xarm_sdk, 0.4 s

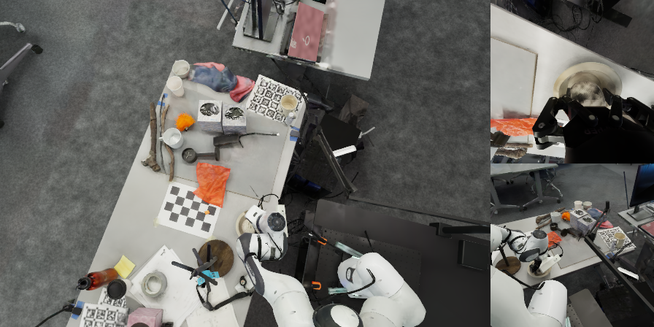R 475 -106 32, 20 6 -98, -32 95 0, 77. Camera 503 -60 1437, 6 -23 -97, -97 -23 0
arm.set_servo_cartesian([474.9, -105.8, 31.7, -179.8, 12.0, -161.3])
arm.set_gripper_position(750)

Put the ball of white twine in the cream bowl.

arm.set_servo_cartesian([475.0, -106.2, 31.8, -179.8, 12.0, -161.3])
arm.set_gripper_position(850)
